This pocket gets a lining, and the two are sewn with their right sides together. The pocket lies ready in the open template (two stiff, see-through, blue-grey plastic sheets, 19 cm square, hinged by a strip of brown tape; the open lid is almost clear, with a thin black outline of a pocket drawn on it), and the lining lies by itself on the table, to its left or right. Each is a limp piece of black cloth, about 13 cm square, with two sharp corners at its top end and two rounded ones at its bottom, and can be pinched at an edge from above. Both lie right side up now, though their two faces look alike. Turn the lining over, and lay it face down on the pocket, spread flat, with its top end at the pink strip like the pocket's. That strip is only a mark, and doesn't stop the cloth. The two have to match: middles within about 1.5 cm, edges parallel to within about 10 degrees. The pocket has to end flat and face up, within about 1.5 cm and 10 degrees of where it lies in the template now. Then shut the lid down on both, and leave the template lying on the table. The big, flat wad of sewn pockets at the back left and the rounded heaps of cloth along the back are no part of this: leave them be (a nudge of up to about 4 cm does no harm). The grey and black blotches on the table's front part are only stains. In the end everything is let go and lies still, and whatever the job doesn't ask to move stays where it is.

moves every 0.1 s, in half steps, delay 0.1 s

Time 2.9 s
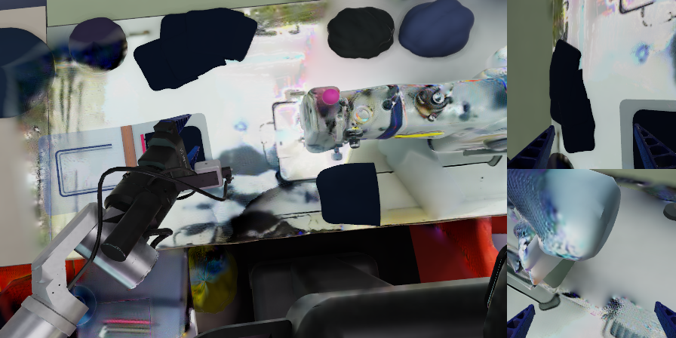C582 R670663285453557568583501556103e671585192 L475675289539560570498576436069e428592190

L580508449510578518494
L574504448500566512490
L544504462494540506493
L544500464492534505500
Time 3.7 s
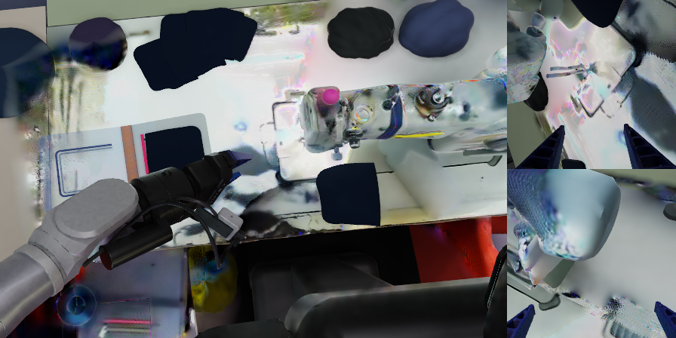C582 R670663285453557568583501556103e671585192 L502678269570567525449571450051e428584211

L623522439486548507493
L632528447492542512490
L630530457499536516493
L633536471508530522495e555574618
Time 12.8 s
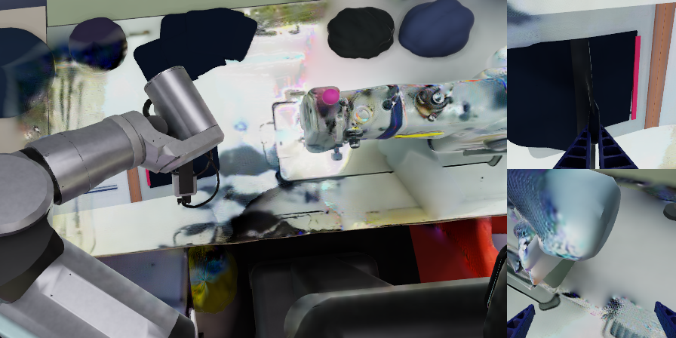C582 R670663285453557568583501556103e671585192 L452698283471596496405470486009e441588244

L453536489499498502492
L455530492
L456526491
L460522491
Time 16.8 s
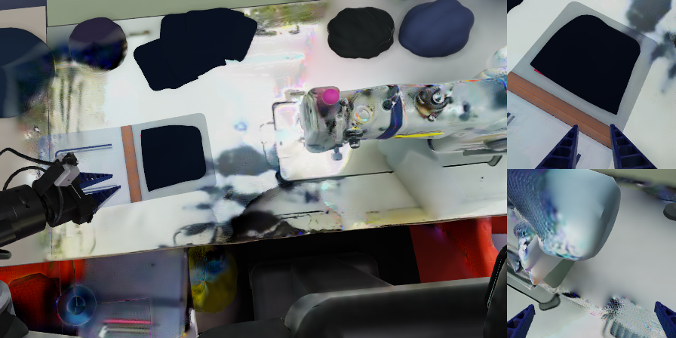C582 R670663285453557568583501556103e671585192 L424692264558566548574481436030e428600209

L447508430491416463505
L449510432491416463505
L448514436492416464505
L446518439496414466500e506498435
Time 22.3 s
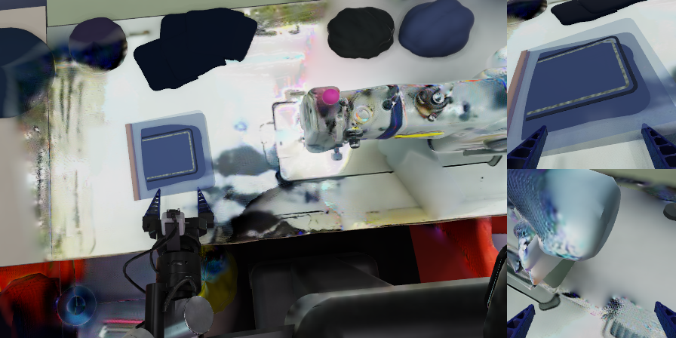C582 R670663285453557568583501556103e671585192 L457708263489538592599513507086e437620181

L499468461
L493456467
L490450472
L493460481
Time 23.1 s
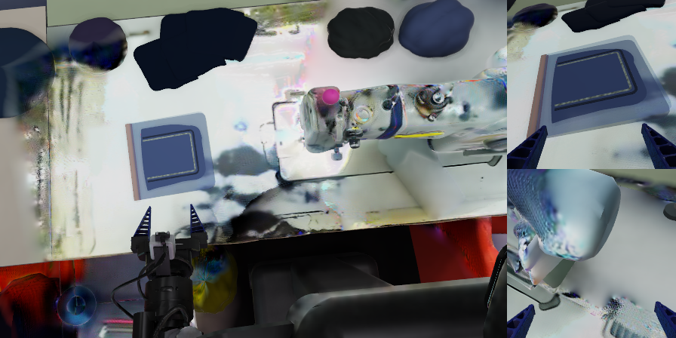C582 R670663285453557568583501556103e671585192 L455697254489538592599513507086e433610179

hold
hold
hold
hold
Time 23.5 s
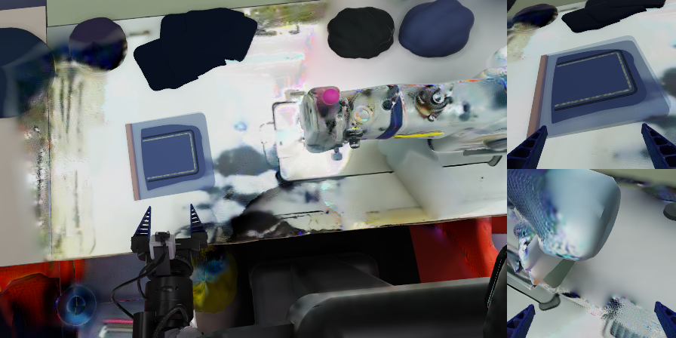C582 R670663285453557568583501556103e671585192 L455697255489538592599513507086e433610179

hold
hold
hold
hold
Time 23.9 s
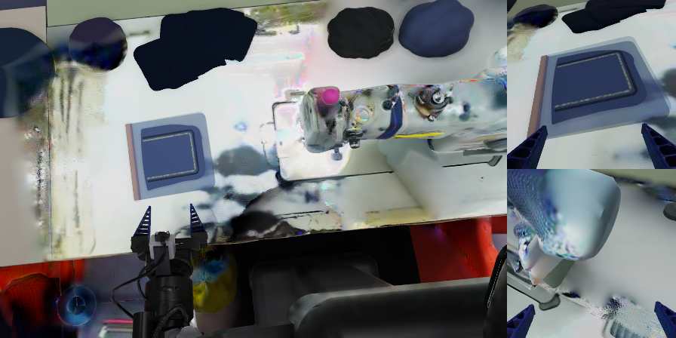C582 R670663285453557568583501556103e671585192 L455697255488538592599513507086e433610179

hold
hold
hold
hold
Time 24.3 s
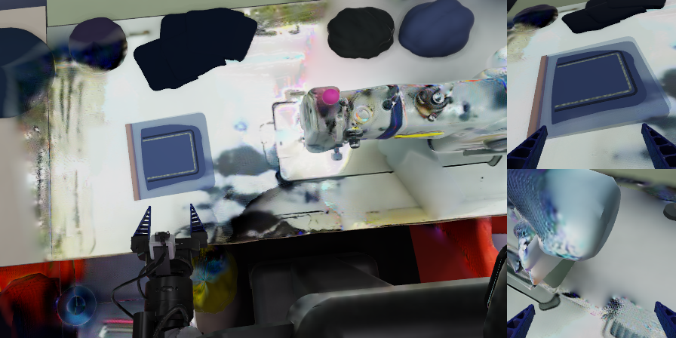C582 R670663285453557568583501556103e671585192 L455697255488538592599513507086e433610179

done
